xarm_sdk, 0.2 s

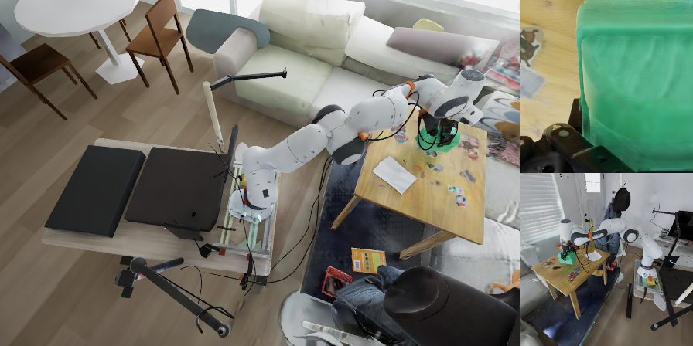R 752 324 612, 25 0 -97, -5 100 -2, 77. Camera 68 -441 1499, -7 47 -88, 99 15 0
arm.set_servo_cartesian([752.5, 324.1, 611.9, -179.0, 14.7, -177.0])
arm.set_gripper_position(749)

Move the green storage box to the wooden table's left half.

arm.set_servo_cartesian([763.5, 340.3, 611.0, -180.0, 16.6, -177.2])
arm.set_gripper_position(354)
